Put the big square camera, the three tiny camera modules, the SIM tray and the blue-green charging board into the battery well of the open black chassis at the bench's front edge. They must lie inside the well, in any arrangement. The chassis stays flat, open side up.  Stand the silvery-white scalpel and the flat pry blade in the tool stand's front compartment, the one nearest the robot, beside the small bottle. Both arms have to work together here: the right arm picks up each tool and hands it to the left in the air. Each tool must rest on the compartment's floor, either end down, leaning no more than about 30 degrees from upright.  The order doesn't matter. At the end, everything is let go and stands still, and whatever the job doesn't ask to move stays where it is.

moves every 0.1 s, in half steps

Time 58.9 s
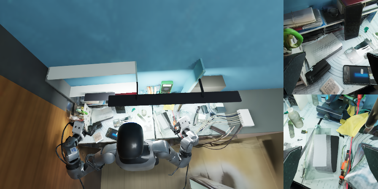C566 R556717297462558572589503545082e561716237 L422701289525558577595499470082e418698225

R486510500497488496460
R472518501493474491460
R450534500488452482460
R434546498483436476468
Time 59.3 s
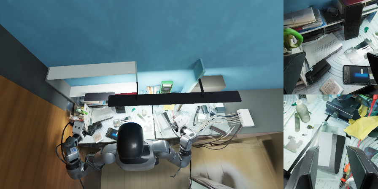C566 R550721298453564561579499561030e562714238 L422701289525558577595499470082e418698225

R424554497481426472481e535454510
R422558495482420470493e543444525
R420554492483418474500
R426550495487420474500
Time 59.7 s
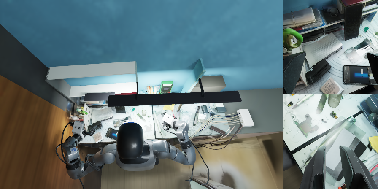C566 R537730297446579528541495591018e569706244 L422701289525558577595499470082e418698225

R438546493491420471500
R449546492494422467500
R459542491498422468500e510448580
R465540490500422466500e500454581
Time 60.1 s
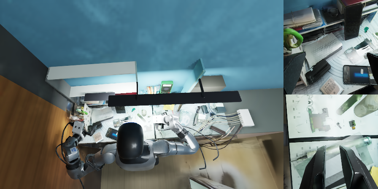C566 R528737298457590503491492599018e571699259 L422701289525558577595499470082e418698225

R467540486502424464500
R469542488505428462500
R475548491510436455500
R476550497516442452500
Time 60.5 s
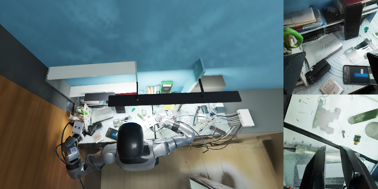C566 R521743297480598495448494585018e567698274 L422701289525558577595499470082e418698225

R479554508527454445500e439518589
R482554516535462442500e422516591
R485556522541472443500
R489556525545482445500
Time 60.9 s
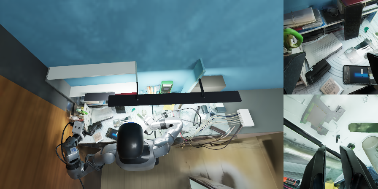C566 R515752300511598514427499568018e552702290 L422701289525558577595499470082e418698225

R495542528542490457500
R505528523534496466500
R513518512518502482500
R507504511509502493500
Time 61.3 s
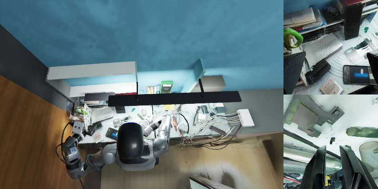C566 R514758302528591530424501565018e536702298 L422701289525558577595499470082e418698225

R505496509
R497494506
R496496503
R496496503
R496496503
R496496503
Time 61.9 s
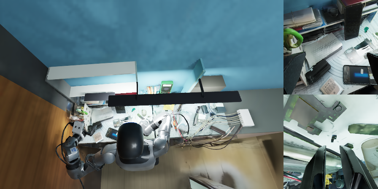C566 R515757303528591531425501566018e537702298 L422701289525558577595499470082e418698225

R496496502
hold
hold
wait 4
R502514502502498500500
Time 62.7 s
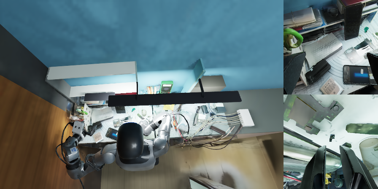C566 R514757303528591532425500566018e537702298 L422701289525558577595499470082e418698225

R502526504502494500500
R505532507
R509530509
R509520507e498498502
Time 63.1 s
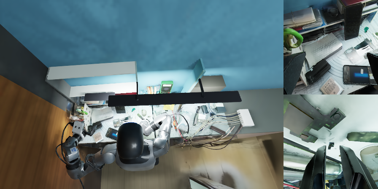C566 R514762304526591533423499563018e538704296 L422701289525558577595499470082e418698225

R507512505e493492505
R510510499
R508510497
R506510499
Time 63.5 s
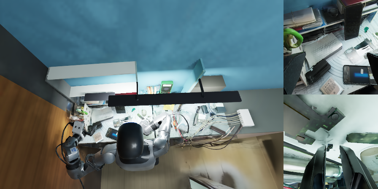C566 R515763305526591534423499563018e537704297 L422701289525558577595499470082e418698225

R506510497
R506508497
R504506498
R504506498
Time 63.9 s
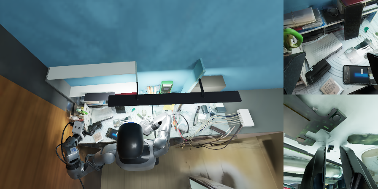C566 R515763305526591533423499564018e537704297 L422701289525558577595499470082e418698225

R504506498
R504506498
R504506497
R504506497
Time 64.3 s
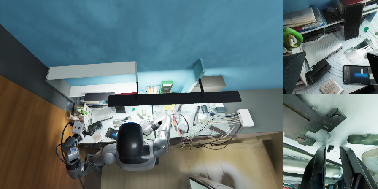C566 R515763305526591533423499564018e537704297 L422701289525558577595499470082e418698225

R504506498
R504506497
R504506497498502498483
R504506498498502498483
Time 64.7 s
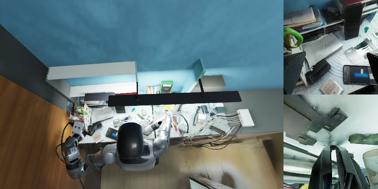C566 R515763305527590533423500564006e537704297 L422701289525558577595499470082e418698225

R502506498498500500494
R502504498498498500495
R500504498500498500495
R491486491
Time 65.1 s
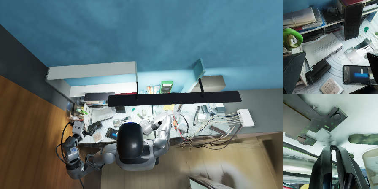C566 R515763305527591533423500564006e536704297 L422701289525558577595499470082e418698225

R482468482498496500495
R439466474494480501495
R402476474492466503495
R369488470489452505495
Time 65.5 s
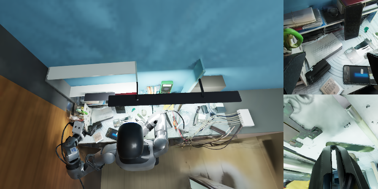C566 R501759301519592534414499550006e526701299 L422701289525558577595499470082e418698225

R362494473490450503495e400484496
R353498468492446501495e393482485
R355500462494448499495
R364502459496450500495
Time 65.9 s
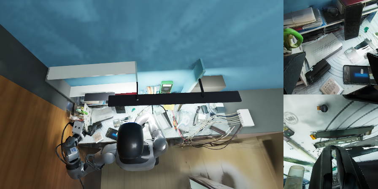C566 R474758293505594534401500516006e507700295 L422701289525558577595499470082e418698225

R367500464498454500495
R375500467500456498495
R377500467502458498495
R408500477502468498495
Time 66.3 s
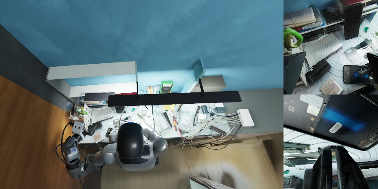C566 R451758285494593535401499486006e494699285 L422701289525558577595499470082e418698225

R435500486502480498495
R470500498500492498495
R489498505
hold
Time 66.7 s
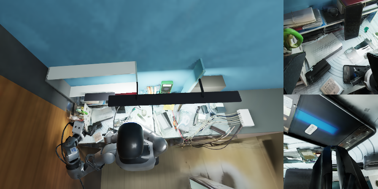C566 R445758283492593536402500478006e490699280 L422701289525558577595499470082e418698225

hold
R502500504
hold
R497510506498504500495
R495520507
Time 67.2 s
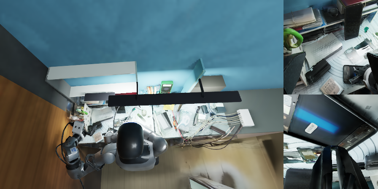C566 R445759284493593535402500480006e490699280 L422701289525558577595499470082e418698225

R497524508
R500520502
R502514502
R502510500
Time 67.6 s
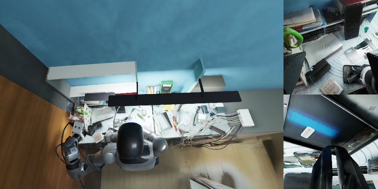C566 R445761285493593535402500481006e489701279 L422701289525558577595499470082e418698225

R502508498
R502506498
R502504498500500500514
R502504498500500500508
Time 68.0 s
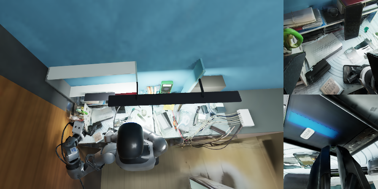C566 R445762285493593535402500481012e489701278 L422701289525558577595499470082e418698225

R502504498
hold
hold
hold
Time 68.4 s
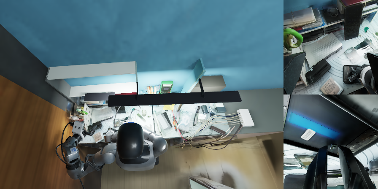C566 R445762285493593535402500481014e489701279 L422701289525558577595499470082e418698225

R500480500500502500500
R502462502498504500500
R521464513487524506500
R541478525478546511500
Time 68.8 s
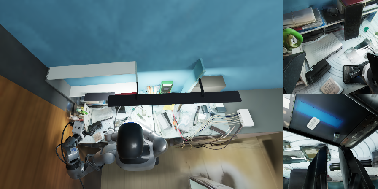C566 R447758288495594533401498490014e492699283 L422701289525558577595499470082e418698225

R557490531472562519500
R560494534467566520500
R564496540467570522500
R560496539467572522500
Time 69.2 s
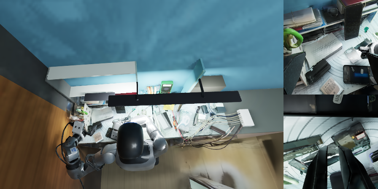C566 R461759297496599517407491534014e505702293 L422701289525558577595499470082e418698225

R557494541469572522500
R555492543469572524500
R555492545469570524500
R555490547469572524500
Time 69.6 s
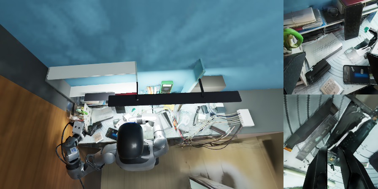C566 R474760305489599500434493575014e520707296 L422701289525558577595499470082e418698225

R545488546473566523500
R541486545475562523500
R528486536482546518500
R518486530488534515500
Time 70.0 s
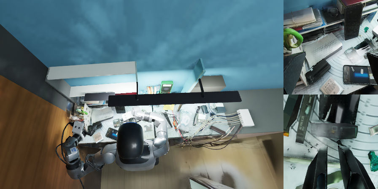C566 R482760311478597491465500594014e530710295 L422701289525558577595499470082e418698225

R506488519495516509500
R499490510499506506500
R495490505
R493490505
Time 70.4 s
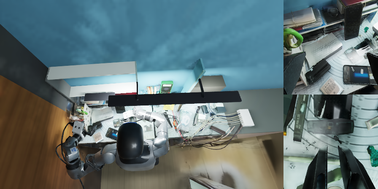C566 R483760312475596491469502595014e531710295 L422701289525558577595499470082e418698225

R494490503
R494490503
R494492503
R498494504
R498496504
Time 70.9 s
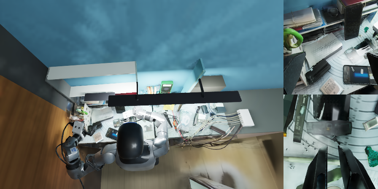C566 R483759312474596491469501595014e531710295 L422701289525558577595499470082e418698225

hold
hold
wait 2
R496510502
R490520503
